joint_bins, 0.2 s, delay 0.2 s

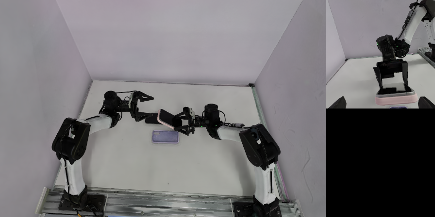R joints 29 124 70 37 -60 -9, 377 -25 145, 0 99 -14, -100 1 9, 75. L joints -17 116 69 54 72 -2, 403 105 245, 1 -100 2, -100 -1 -9, 89. Camera -117 17 992, 56 3 -83, 5 -100 0

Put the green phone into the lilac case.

137 119 121 104 144 112 91 126 113 114 89 122 163 242
